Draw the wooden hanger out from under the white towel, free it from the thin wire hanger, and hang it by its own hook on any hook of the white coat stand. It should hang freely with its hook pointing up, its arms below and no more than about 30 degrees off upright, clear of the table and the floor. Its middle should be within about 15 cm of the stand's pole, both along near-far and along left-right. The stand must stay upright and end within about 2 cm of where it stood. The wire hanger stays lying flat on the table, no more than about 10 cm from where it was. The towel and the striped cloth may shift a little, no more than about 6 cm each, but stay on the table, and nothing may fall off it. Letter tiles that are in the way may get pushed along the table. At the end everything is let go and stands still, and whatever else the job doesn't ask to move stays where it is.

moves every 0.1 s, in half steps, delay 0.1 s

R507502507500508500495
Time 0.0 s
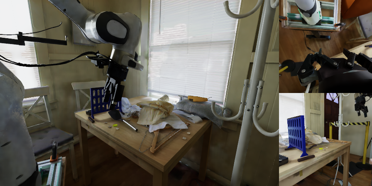C513 R469549379471595492454494588088e406441307

R514506512500514498495
R530514530501534496491
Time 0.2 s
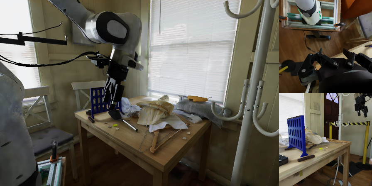C513 R469549379471595492454494589085e407441308

R546520546501552494495
R563530562501572492491
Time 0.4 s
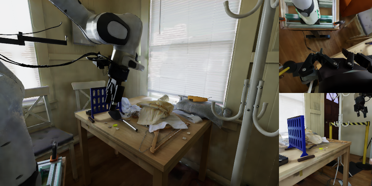C513 R471550381472596494461494592079e407441308

R574536575499584490495
R579542582497590490490
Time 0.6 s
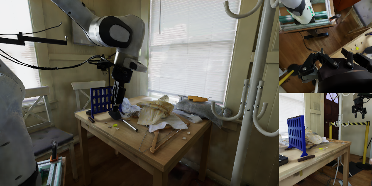C513 R475552384474596500478494597075e410441311

R582544586497592490495
R582548588495594493491
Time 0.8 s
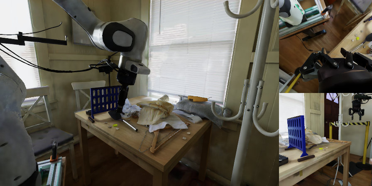C513 R481555389478597505500495600070e413440314

R582550588495596493495
R580552588495596495491
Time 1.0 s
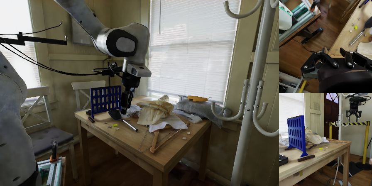C513 R486559395482598508523496597064e418439318

R580554586493596495495
R581558582491594495492
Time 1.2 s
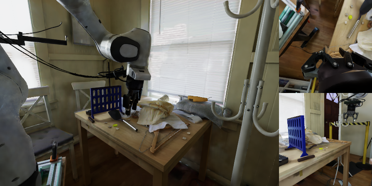C513 R491563401487598511546496589059e423439323

R583562580489594495495
R581568580489594495490
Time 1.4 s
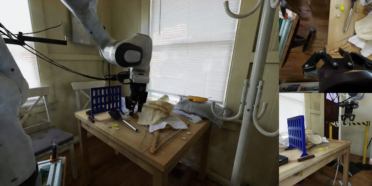C513 R497566406492599512566497575055e430440327

R581572580490594497495
R577576579490596499491
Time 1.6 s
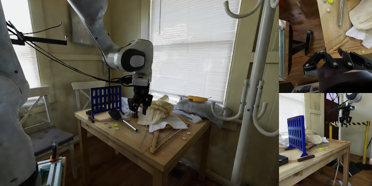C513 R502571411496599510581497558050e438442331

R577580579490596501495
R573588577490594501494
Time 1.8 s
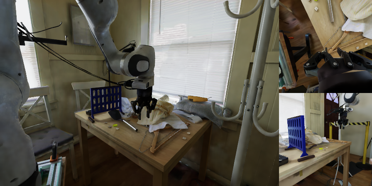C513 R507576415499600508593498537044e446445335

R570594576488590502500
R563596568490578501500
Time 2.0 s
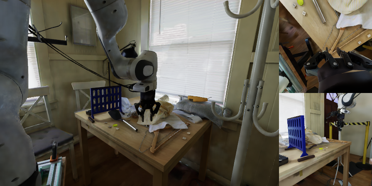C513 R511582420499600506599500514041e453449340

R558596561490566501500
R548578546492544501500
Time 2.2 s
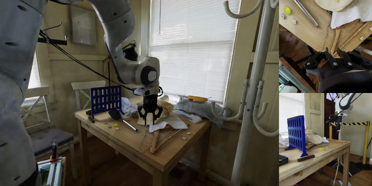C513 R515589424499600504600501494040e459453345

R539562535494528499500e523550568
R529534522496516497500e504530548
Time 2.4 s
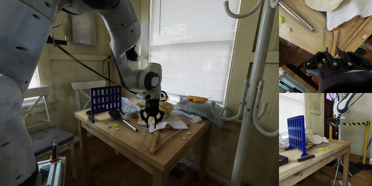C513 R517594427499600502599502485040e463457349

R518514518498508496500
R508500517500506498500
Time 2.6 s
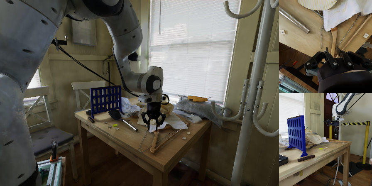C513 R519599428499600500598501480040e464461353

R506494511
R505494507
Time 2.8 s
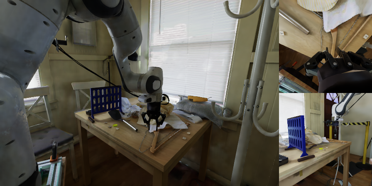C513 R520599429499600500598501480040e464461354

R505496505
R502498504
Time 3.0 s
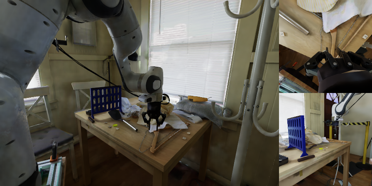C513 R520599429500600501598501479040e464461354

hold
hold
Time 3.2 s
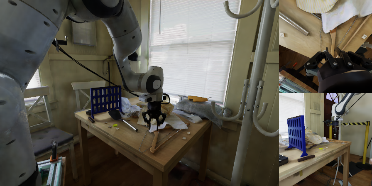C513 R520598429500600501598500478040e464461355

hold
hold
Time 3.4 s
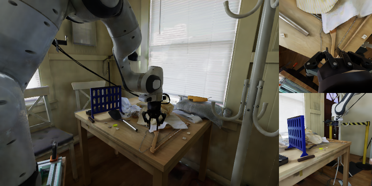C513 R520598430500600501598500478040e464461355

hold
R502506502
R504510503
R509524509
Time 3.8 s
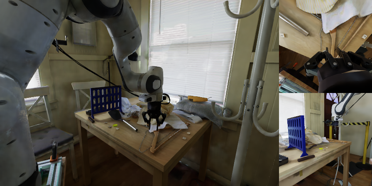C513 R520599430500600501598500478040e464461355

R516534512e500526534
R520548516500502500500e502534544
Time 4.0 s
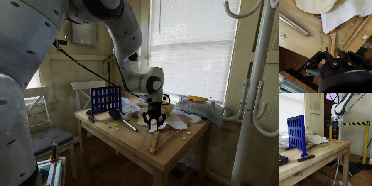C513 R521600430499600500597501477040e464462356

R523556521
R519556522
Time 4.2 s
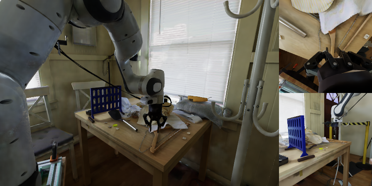C513 R522603430499600500597501475040e464464359

R521554520
R518546512e501532536
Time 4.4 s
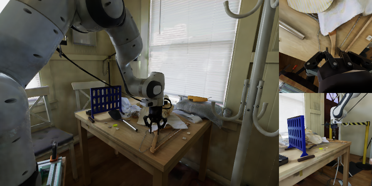C513 R522606431499600499597501475040e465466361

R515538508504496498500e494526533
R511526509504494498500
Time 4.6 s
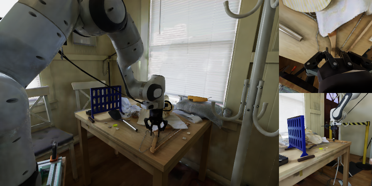C513 R523610432499600499597501474040e465469364

R505518509504494498500
R505510505504494498490
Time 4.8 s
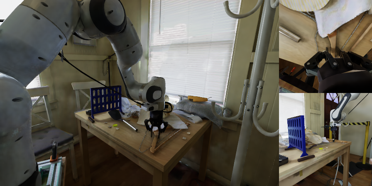C513 R524612432499600499597501474040e465471366

R508506503504494498490e490504513
R508504501504494498463e486504514
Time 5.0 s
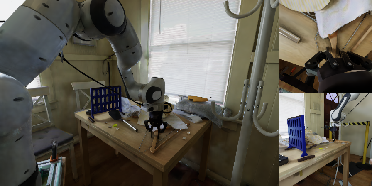C513 R524613433499600499597501474034e464471367

R506502501502494498470
R504504503502494498473
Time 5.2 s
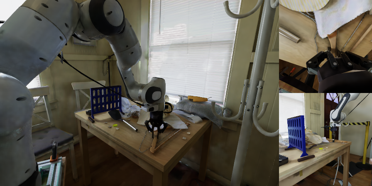C513 R524613433499600500597501474024e463471368

R502504502502494498480
R504504499502496500480
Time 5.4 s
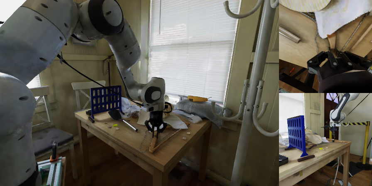C513 R524613433499600500597500475020e463472368

R504504499502498500480
R502500498e487500510
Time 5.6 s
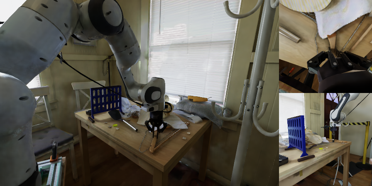C513 R524613433500600500597500476020e462472368

R502494498e483498510
R500484498
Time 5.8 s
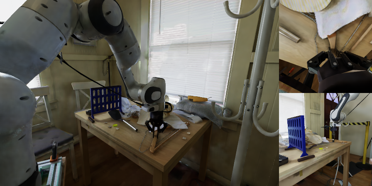C513 R524613433499600501597501476020e462472369

R498472500
R501462494
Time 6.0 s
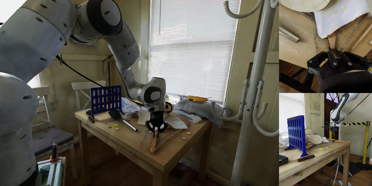C513 R525613433500600501597500477020e461472370

R502454488
R513454464
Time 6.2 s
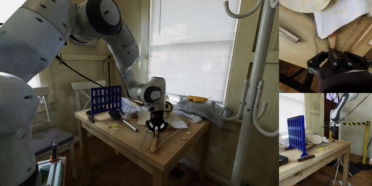C513 R526612433501600501597499477020e460471370

R521456443
R528462420
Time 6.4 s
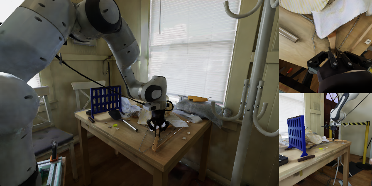C513 R528610432502600501597498477020e461471369

R532468403
R533470397
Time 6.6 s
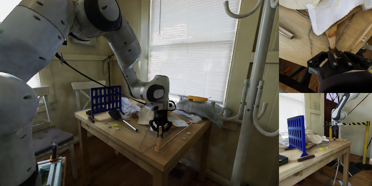C513 R532609427502600500597498477020e461470367

R533472397
R528466402
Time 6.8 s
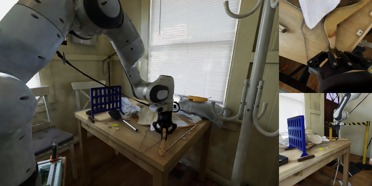C513 R535609422502600500597498477020e463469366

R520462407
R501444415e481444444
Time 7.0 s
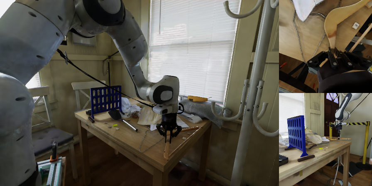C513 R540608412501600499597499477020e465467362

R484428419
R470426437
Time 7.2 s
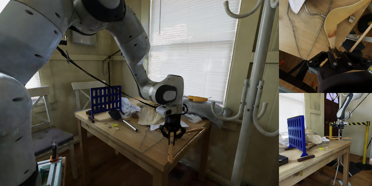C513 R542606406501600499597499477020e465465360

R460430453
R460448469
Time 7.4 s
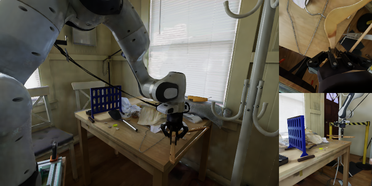C513 R543602402501600500597499476020e463462357

R463464481
R468476486
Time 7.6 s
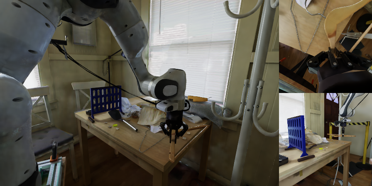C513 R542599400501600501597499476020e462460355

R472482489
R476484489
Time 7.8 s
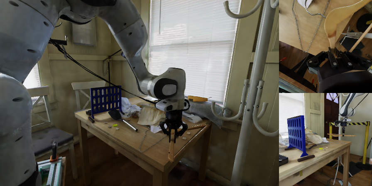C513 R541599400501600501597499476020e461459354

R479482491
R481482492
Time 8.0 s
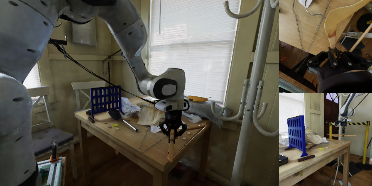C513 R540599400501600501597500476020e461459354

R485484494
R491490495
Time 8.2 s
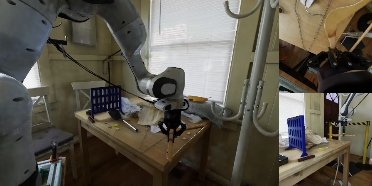C513 R539598399500600501597500476020e460458353

R498496496
hold
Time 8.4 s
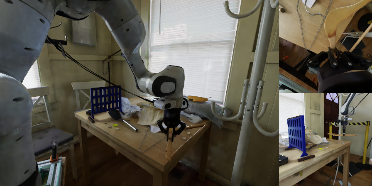C513 R538596399499600501597501477020e459457352

R504506499
R504506499
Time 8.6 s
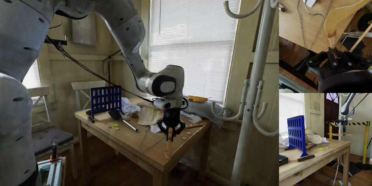C513 R537596399499600501597501477020e459456351

R504504501
R504504501
R504504501
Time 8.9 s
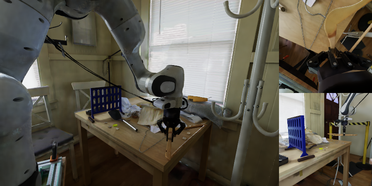C513 R537596398499600501597501477020e459456351

R504504501
R504504501
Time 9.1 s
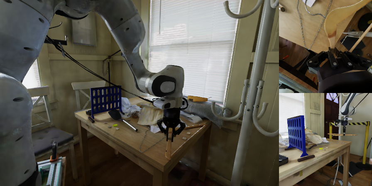C513 R537596398499600501597501477020e459456351

R504504501
R504504501
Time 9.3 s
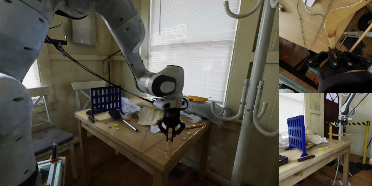C513 R537596398499600501597501476020e459456352

R504504503
R506502503
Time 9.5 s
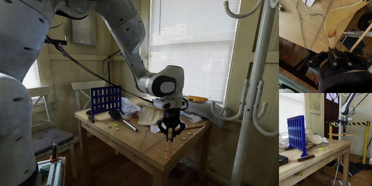C513 R537596398499600500597501476020e459456352

R506500503
R504500503
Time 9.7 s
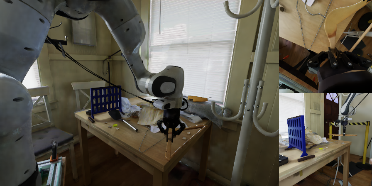C513 R537597398499600500597501476020e459457352

R504500501
hold
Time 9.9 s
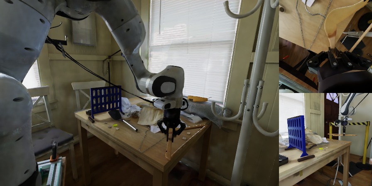C513 R538597399500600500597501476020e460457352

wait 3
R493490505
R485480510
R466454520504502499490
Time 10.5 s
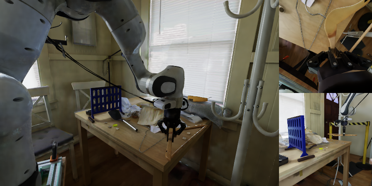C513 R538596399500600500597500476020e460457352

R446430531506502501490
R417392543514506502490
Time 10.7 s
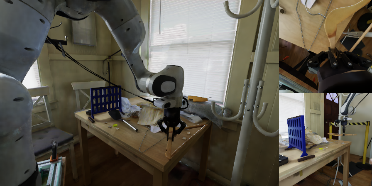C513 R538595400500600501597500476020e459456352

R391362546521510505490
R376336538533518506490
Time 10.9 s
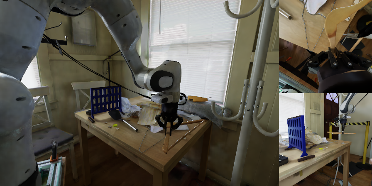C513 R535589405501600504597500474020e455453349

R369322529543526508490
R374314510558534511490
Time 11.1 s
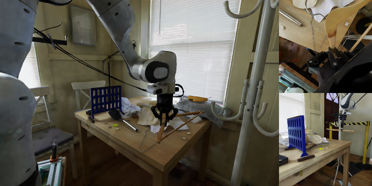C513 R529578409501599511595502470020e449448343

R380310493566538514490
R403310468574542513490
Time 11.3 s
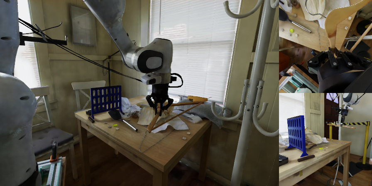C513 R522565412501597524592509462020e442443332

R425312451576542510490
R458320427578542508490
